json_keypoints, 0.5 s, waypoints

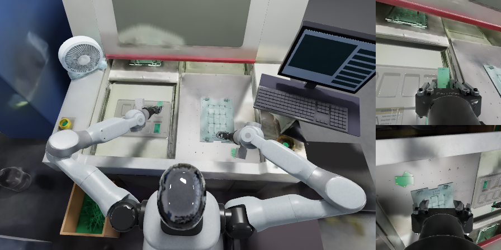R 417 -187 216, 41 26 -87, 7 95 32, 71. L 644 179 124, 69 -27 -68, -11 -96 27, 33. Camera -104 -18 1301, 47 1 -88, 4 -100 1
{"right": {"points": [367.4, -218.7, 321.0, 414.0, -230.2, 202.0, 420.2, -144.2, 230.9]}, "left": {"points": [561.8, 211.6, 205.3, 641.1, 153.8, 131.3, 647.1, 204.8, 117.2]}}

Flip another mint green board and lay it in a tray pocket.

{"right": {"points": [358.9, -250.4, 277.4, 395.3, -286.1, 158.1, 409.7, -190.1, 174.4]}, "left": {"points": [579.1, 201.4, 186.6, 656.9, 175.4, 98.4, 658.0, 195.2, 95.9]}}
